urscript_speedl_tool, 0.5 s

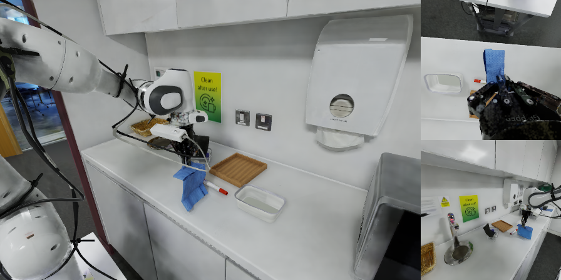R -100 409 700, 2 100 0, -82 1 57, 9. Camera 569, -1 41 91, 100 2 0

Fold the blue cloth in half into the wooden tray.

speedl(in_tool([-0.017, -0.023, -0.048, 0.04, -0.05, -0.72]), a=5)
rq_move(255)
